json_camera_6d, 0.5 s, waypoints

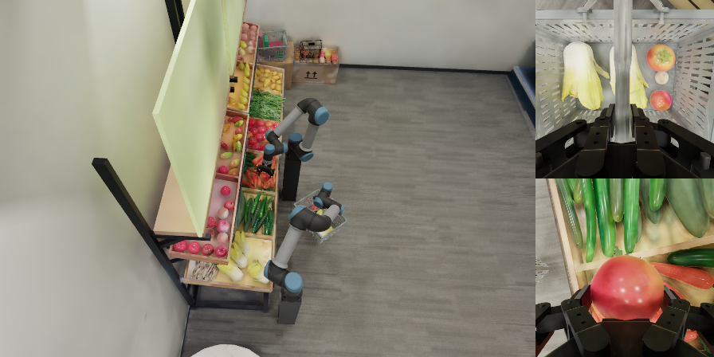R -25 -17 2729, -13 72 68, -96 -26 8, 73. L 438 223 2765, -1 57 82, -57 -68 46, 17. Camera 2679, 1 -56 -83
{"right": {"position": [-0.025, -0.017, 2.729], "rotation": [-0.237, 0.647, -0.725, -0.962, -0.258, 0.084], "gripper": 0.073}, "left": {"position": [0.438, 0.223, 2.765], "rotation": [-0.824, 0.462, -0.329, -0.567, -0.684, 0.460], "gripper": 0.017}}

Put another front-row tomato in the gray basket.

{"right": {"position": [0.140, 0.123, 2.767], "rotation": [0.163, 0.592, -0.790, -0.986, 0.119, -0.114], "gripper": 0.033}, "left": {"position": [0.438, 0.223, 2.765], "rotation": [-0.824, 0.462, -0.329, -0.566, -0.684, 0.460], "gripper": 0.000}}
